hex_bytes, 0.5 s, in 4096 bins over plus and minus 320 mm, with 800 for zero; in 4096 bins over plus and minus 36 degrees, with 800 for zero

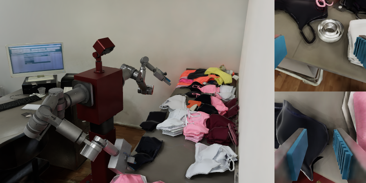R -24 805 1109, 46 76 46, -23 60 -77, 30. L 281 714 2186, 77 63 -5, -6 0 -100, 74. Base. Camera 848, 0 34 94, 100 0 0

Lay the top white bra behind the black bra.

8157D376B8088097FC311800800800800800800000800800800
